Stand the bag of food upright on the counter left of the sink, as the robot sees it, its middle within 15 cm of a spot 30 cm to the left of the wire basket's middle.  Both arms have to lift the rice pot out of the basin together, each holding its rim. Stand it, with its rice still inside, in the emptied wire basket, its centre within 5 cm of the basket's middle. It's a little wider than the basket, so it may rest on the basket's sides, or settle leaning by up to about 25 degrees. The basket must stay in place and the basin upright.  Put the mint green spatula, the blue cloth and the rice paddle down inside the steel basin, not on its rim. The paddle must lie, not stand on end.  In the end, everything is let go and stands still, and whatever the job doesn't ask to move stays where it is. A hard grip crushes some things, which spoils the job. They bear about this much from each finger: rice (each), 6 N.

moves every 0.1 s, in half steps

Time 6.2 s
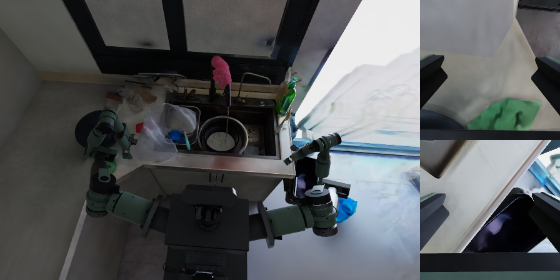C561 R622802390502596527580482557077e649786341 L396786387502600492499492400077e352761378

R478490506500498504460 L500478500
R453478511501496508460 L498456498
R419460520503494514462 L500420498e466400532
R397446525503492520482e455470571 L500394498e458368535
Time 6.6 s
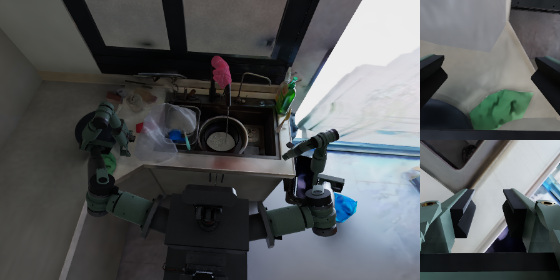C561 R611796392494596527580488559027e642784349 L396774387502600492499492400077e350749382

R384442528504492522500e453464573 L505384516
R382444528503492520505 L516386531502502498500
R375452525505492520500 L540424561502502496500e526420534
R373458523507496520500e435482545 L560462588502502494500e536446530
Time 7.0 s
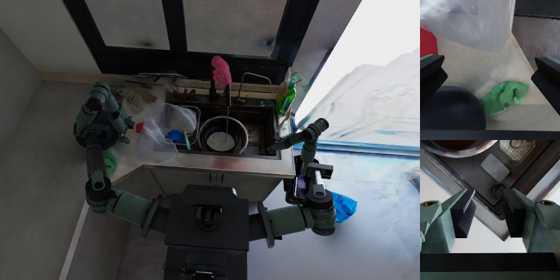C561 R586786398479593530579498562028e629779361 L402755397505600493498493400077e353730391

R369470521509498517500e442486532 L565484600504500494500
R369478519511498515500 L567492602504502494500
R367486517513502515500 L569496601502502494500
R367492515513504515500 L569498599502502494500e554470524
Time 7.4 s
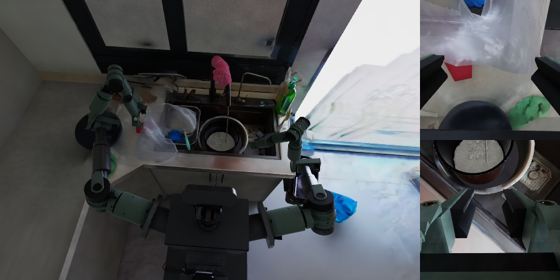C561 R560783402470588537580502560028e614779365 L416753419510599495496496400077e365726397

R367494513513504515500e430512499 L569496599504502494500e552464522
R365494513513504515500e431510495 L567494602504500494500
R367492513515502513500 L569496599502500494500
R367492513513504513500 L569496597502502494500
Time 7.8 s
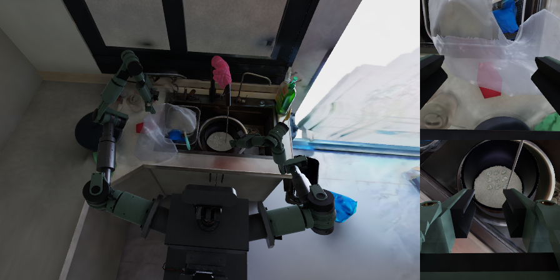C561 R533782406464581547582504557028e600781363 L430752441515599498494499400077e377718401

R367496513509506515500 L560496582
R366500511507508516500 L551498569502500496500
R366510511501516514500e403508467 L538498550
R368516511493520515500e397502467 L524500532
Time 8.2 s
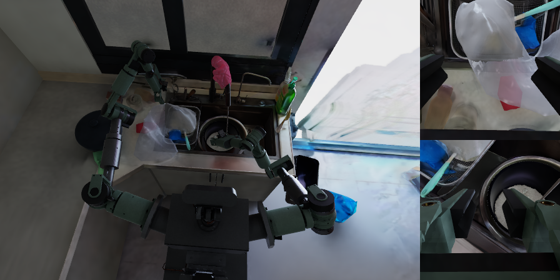C561 R506784410461576552587511548028e582783359 L440751455517599499494501400077e389712403

R368522509485526515500 L513502513
R372528511479530515500 L504502500
R386528508479528513500 L502502496
R404526505481526511500 L500502496
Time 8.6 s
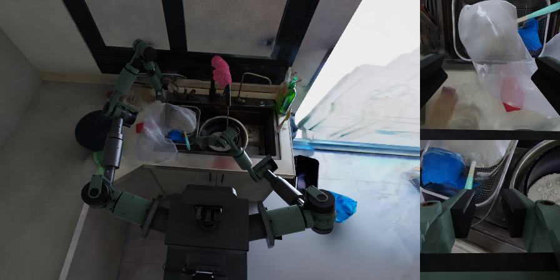C561 R485790412465579550593524528028e564780353 L441751456517598500494501400077e391710403

R430516503487518509500e462470505 L500504496
R452506499490510507500e485474517 L502504496
R476498502496504504500
R490496499
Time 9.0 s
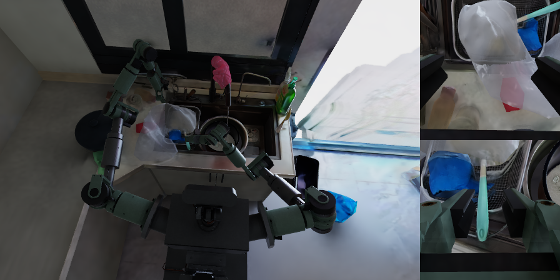C561 R476793414467582547594529516028e558775354 L441751456517599500494501400077e391710403

R494496496
R494496496
R494496496
R494496498
R496498498
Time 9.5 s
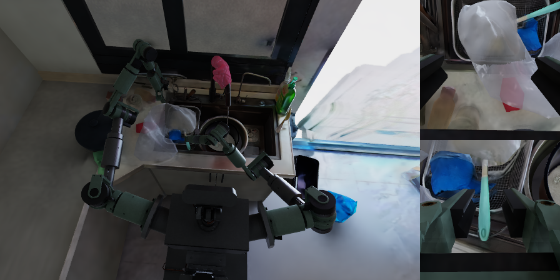C561 R475793413466581547594530516028e558775354 L441751456517599499494501400077e391710403

hold
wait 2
Le478478496
Le461454491
L496498502e459444487
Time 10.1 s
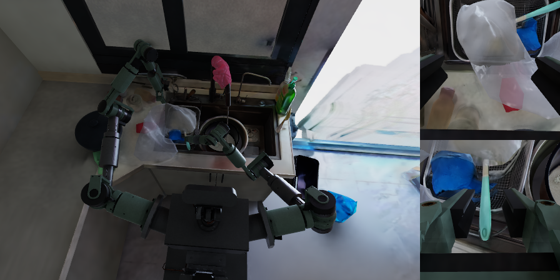C561 R475793413466581547594530516028e558775354 L441752455516599499493500400077e387705402

Le463438485
L498496504e463428481
L498496504e464420476
L498498502500498494500e468416474
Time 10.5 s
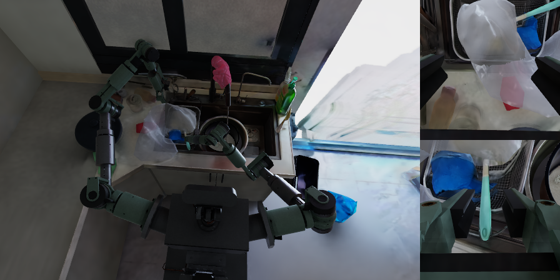C561 R475793413466581547594530516028e558775354 L441751455516599499492501400077e384695400

L496502500e476406470
L494504500e486392465
L496504500
L494504502
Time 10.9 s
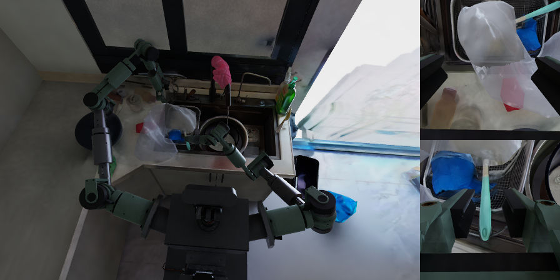C561 R475793413466581547594530516028e558775354 L442750455517599500491501400077e382688398

L494506500e494436478
L496506500e496436478
L492502503
L490504503498494498500
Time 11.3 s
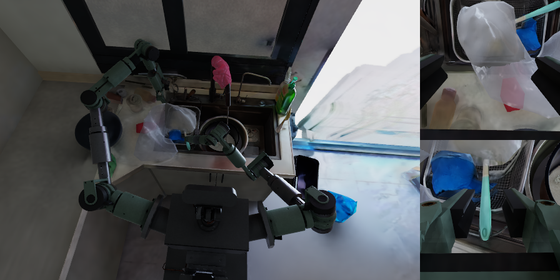C561 R475793413466581547594530516028e558775354 L442751455517599499491501400077e382683396

L494504500
L496504500
L496504500
L496504500
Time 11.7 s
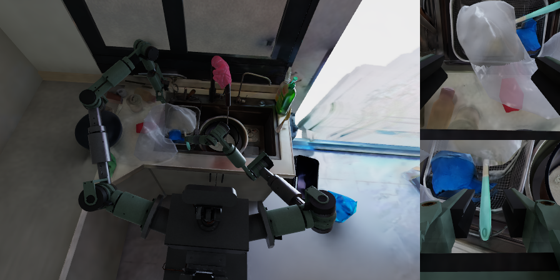C561 R475793413466581547594530516028e558775354 L441751455517598499493500400077e382681396

hold
hold
hold
hold
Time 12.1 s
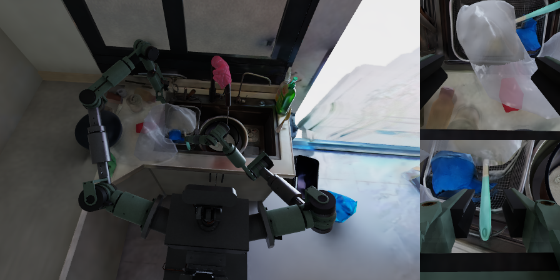C561 R475793413466581547594530516028e558775354 L441751455517599499493500400077e382681396

hold
R494512506500498500500 L504520502
R487524513500494500500 L506538502
R479536519500492500500 L510554499
R476544524500492500500e517500513 L512564501
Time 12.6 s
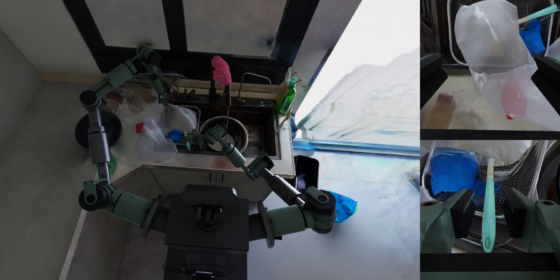C561 R471798416463581546593530521028e559776354 L443759456518598499493500400077e381684396

R479540519500494500500e515498515 L512568501
R485532519 L512568499
R487524515 L512562499
R491520511 L510554499
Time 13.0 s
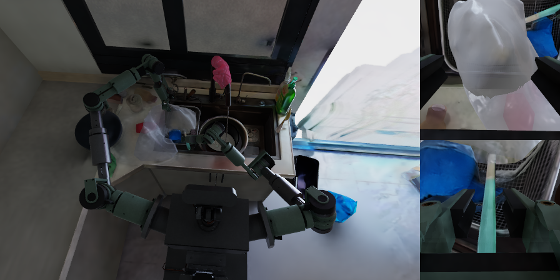C561 R468805420462581545593531522028e561776355 L446772456518598499493500400077e381689398

R493516509 L508542499
R493516509e507496510 L504534498
R496510504e507496512 L502518500
R500502502 L500506500
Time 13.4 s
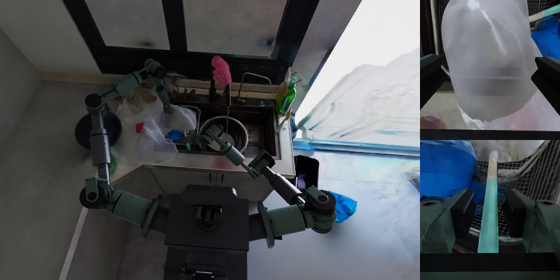C561 R467808420462581545593530523028e561776356 L446778456518598499493500400077e381692399

hold
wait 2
R500500502500498500493 L500500500500500500493
R500500500500498500493 L500500500500500500493
R500498500500500500486 L500500500500500500486
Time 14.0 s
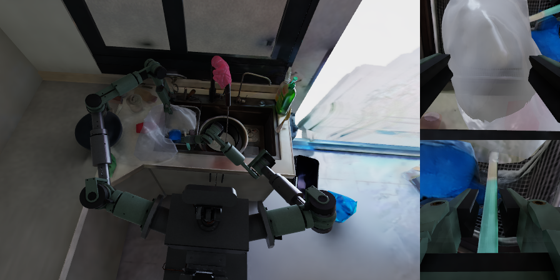C561 R467808421462581545592530523020e561776356 L446778456518598499493500400068e381692399

R500500500500500500487 L500500500500500500486
R500500500500500500489 L500500500500500500486
R500500500500500500491 L500500500500500500486
R500500500500500500495 L500500500500500500486
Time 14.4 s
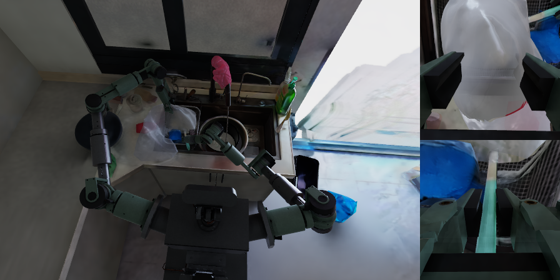C561 R467807421462581545592530523013e561775356 L446777456518598499493500400046e381692399

R500500500500500500495 L500500500500500500486
R500500500500500500495 L500500500500500500486
L500500500500500500486
L500500500500500500493
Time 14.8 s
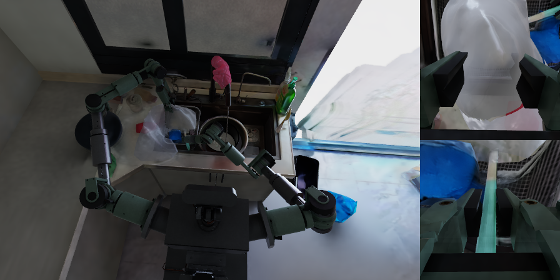C561 R467807421462581545592530523013e561775356 L446777456518598499493500400042e381692399

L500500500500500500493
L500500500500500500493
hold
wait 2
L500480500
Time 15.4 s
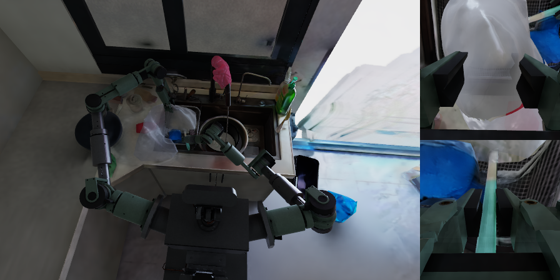C561 R467807421462581545592530523013e561775356 L446777456517598499493500400042e381691399

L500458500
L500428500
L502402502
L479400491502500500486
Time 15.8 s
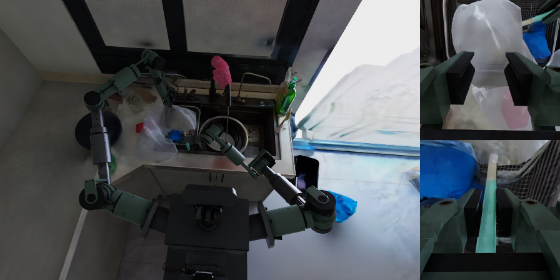C561 R467807421462581545592530523013e561775356 L445762455517599499493500400031e381685397

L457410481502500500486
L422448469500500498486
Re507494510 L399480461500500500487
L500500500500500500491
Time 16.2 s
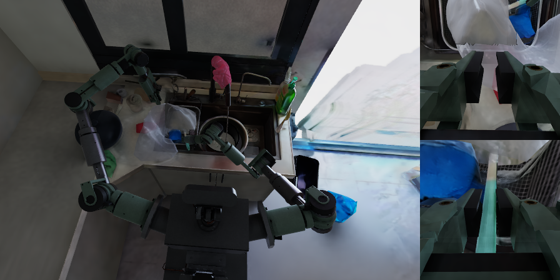C561 R467807421462581545592531523013e562775357 L432753450517599499493500400008e369681392

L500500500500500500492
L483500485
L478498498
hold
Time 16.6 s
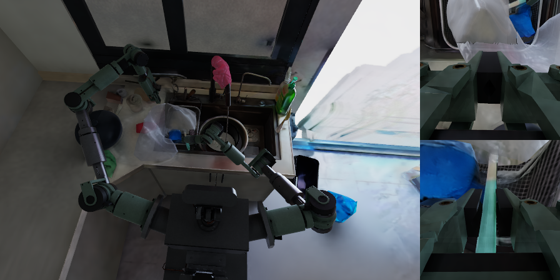C561 R467807421462581545592531523013e562775357 L431753449517599499493500400000e369681392

hold
hold
L515496509500500500540
L527494518500502500540
L536494524500502500540
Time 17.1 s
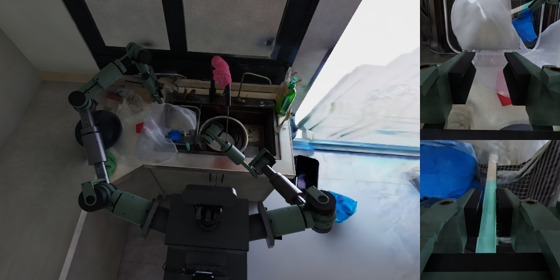C561 R467807421462581545592531523013e562775357 L435751452517598499492501400035e374680393

L540494525500502500540
L536494522500502500534
L527496516500500500523
L515498507500500500509
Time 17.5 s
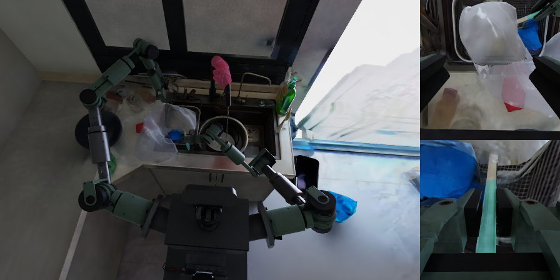C561 R467807421462581545592531523013e562775357 L441750456518598499492501400075e383680396

L504500502
hold
hold
hold
L502518498
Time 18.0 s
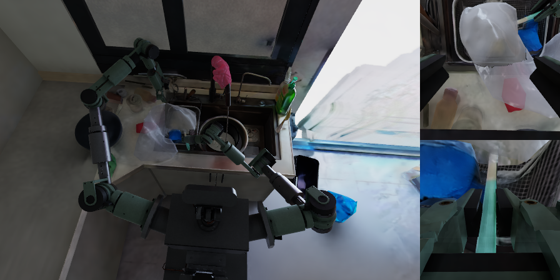C561 R467807421462581545592531523013e562775357 L442751456517598499491501400075e383681396

L506538498
L508558497
L508570495
L508574495
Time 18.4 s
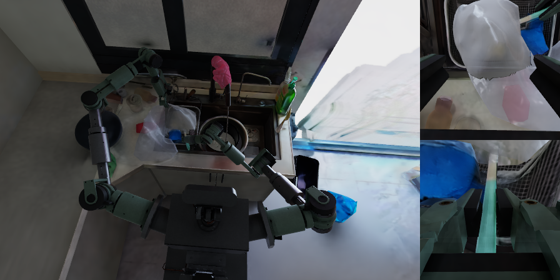C561 R467807421462581545592531523013e562775357 L444763455517598499491501400075e381685397

L508574495
L508564497
L508556497
L506542498
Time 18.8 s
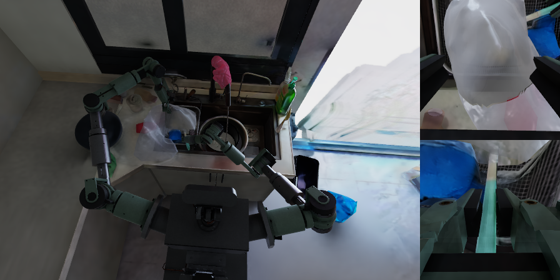C561 R467807421462581545592531523013e562775357 L446776455518598499491501400075e380691398

L504532498
L502516500
L500504500
hold
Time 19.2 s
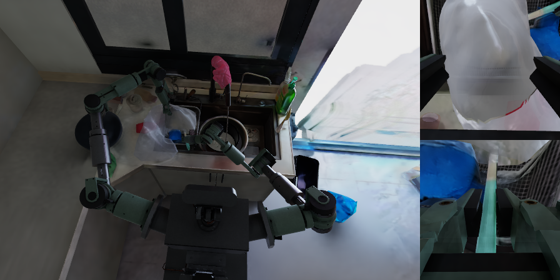C561 R467807421462581545592531523013e562775357 L446779455517598499491500400075e380692399

hold
L500500502500500500490
L500500500500500500490
L500500500500500500480
L500500500500500500480
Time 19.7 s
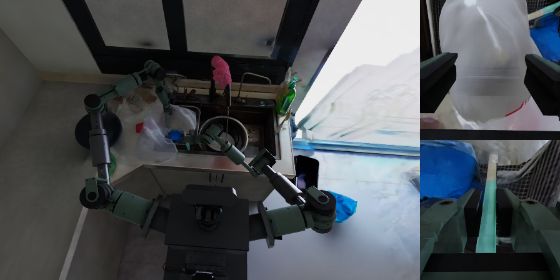C561 R467807421462581545592531523013e562775357 L446779455517598499491501400054e380692399

L500500500500500500480
L500500500500500500480
L500500500500500500480
L500500500500500500490
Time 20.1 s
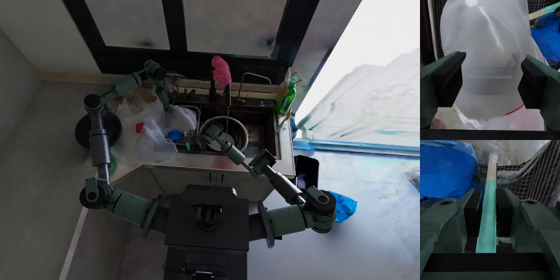C561 R467807421462581545592531523013e562775357 L446778455517598499491501400044e380692399

L500500500500500500490
L500500500500500500490
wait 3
L500480500
L500458500
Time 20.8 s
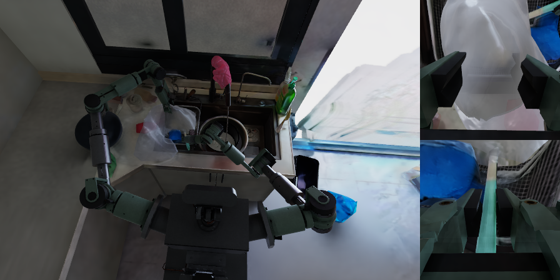C561 R467807421462581545592531523013e562775357 L445777455517599498491500400043e380691398

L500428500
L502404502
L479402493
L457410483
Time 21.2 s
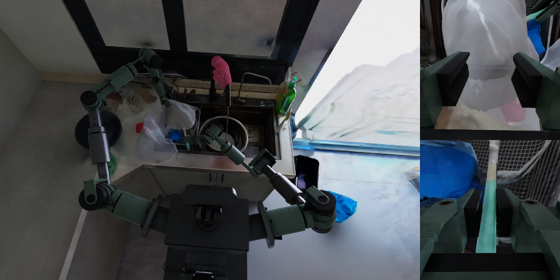C561 R467807421462581545592531523013e562775357 L443759453517599499491500400034e379684396

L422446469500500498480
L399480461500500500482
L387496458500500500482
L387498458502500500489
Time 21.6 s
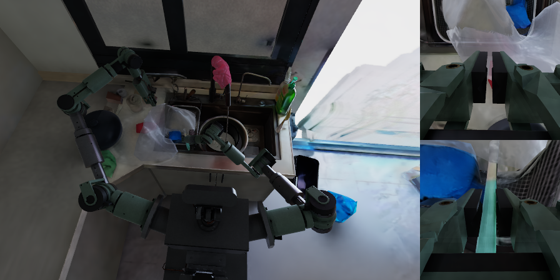C561 R467807421462581545592531523013e562775357 L422754445517598498491500400003e361682389

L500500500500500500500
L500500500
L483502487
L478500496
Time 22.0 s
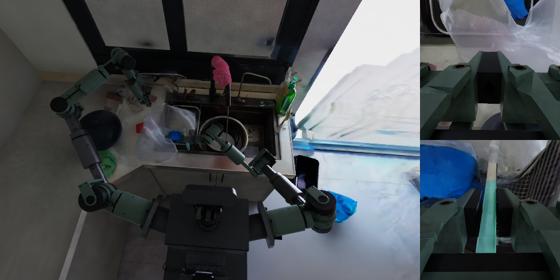C561 R467807421462581545592531523013e562775357 L419753444517599499491500400000e357682387

hold
hold
hold
R500500500500500500514 L521498513502504500540
R500500500500500500511 L542494525502510500540
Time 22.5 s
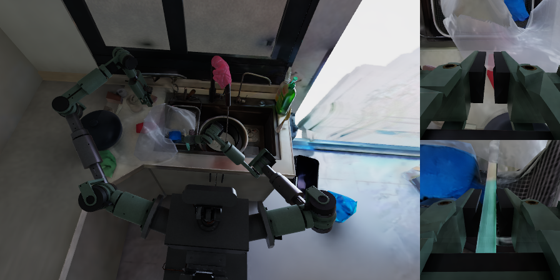C561 R467807421462581545592531523019e562775357 L422753446517598499488501401017e360682388

R500500500500500500509 L560494534500514500540
L571494539500516500540
L573494541500516500535
L573494539500516500524
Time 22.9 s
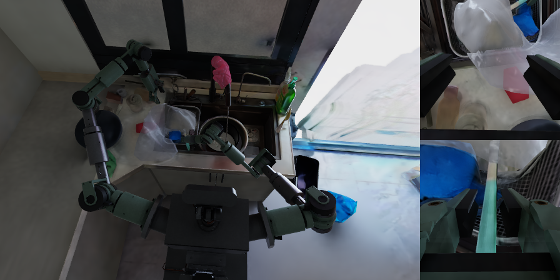C561 R467807421462581545592531523023e562775357 L436751455518598498477502403070e377681395

L556496528500512500510
L539498519500508502500
L519500509
L506500502
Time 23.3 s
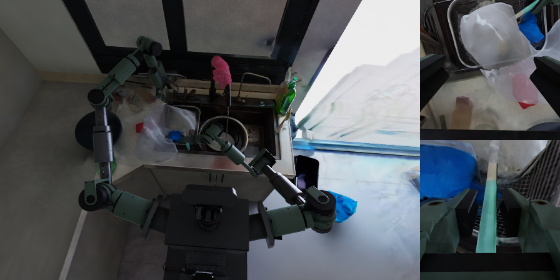C561 R467807421462581545592531523023e562775357 L443751458517599497471502404075e389682397

hold
hold
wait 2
L499520492500490500500
L497540486500480500500
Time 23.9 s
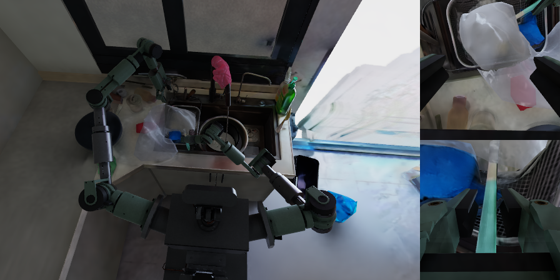C561 R467807421462581545592530523023e562775357 L443753457517599497477501403075e386682397

L497560482500478498500
L499572480500476498500
L501574488500486500500
L508572495
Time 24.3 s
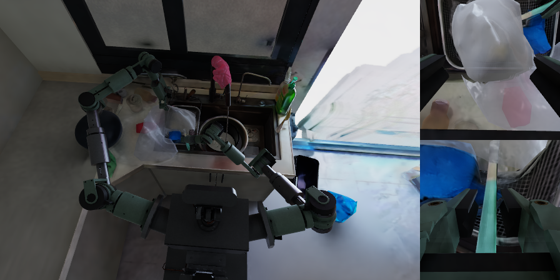C561 R467807421462581545592530523023e562775357 L444768454518598500489502401075e378687397

L510566497
L510562499
L508548499
L506534500
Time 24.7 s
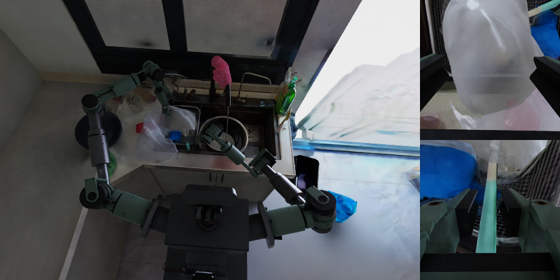C561 R467807421462581545592530523023e562775357 L445779454518598500489501401075e378692398

L504526500
L504524500
L502514500
L500504500
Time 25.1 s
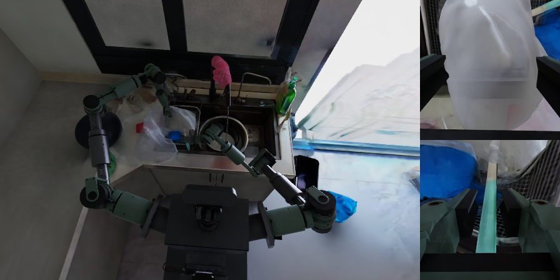C561 R467807421462581545592530523023e562775357 L446782454518598499489501401075e378694399

hold
hold
L500500500500498500460
L500500500500498500460
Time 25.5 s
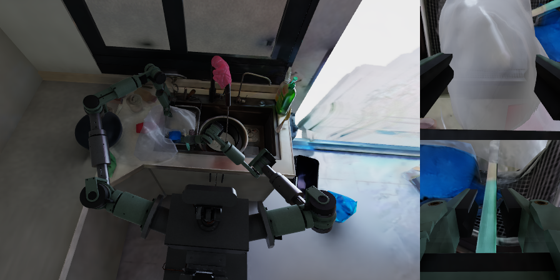C561 R467807421462581545592530523023e562775357 L446782454518598500490501401067e378694399

L500500500500500500460
L500502500500500500460
L500500498500500500460
L500500500500500500460
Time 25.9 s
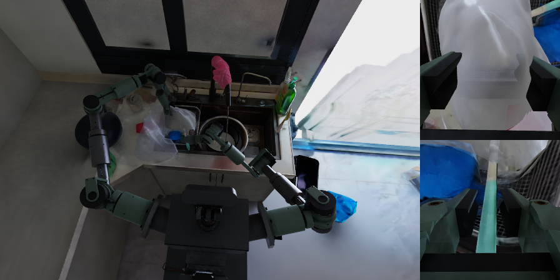C561 R467807421462581545592530523023e562775357 L446782454517598500490502401050e378693399

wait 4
L500492500
L500484500
L500482500
L500482500
L502480500
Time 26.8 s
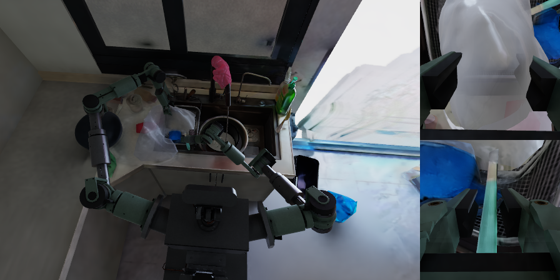C561 R467807421462581545592530523023e562775357 L445780453517599499490501401050e378692398

L502480500
L502488500
L502496500
hold
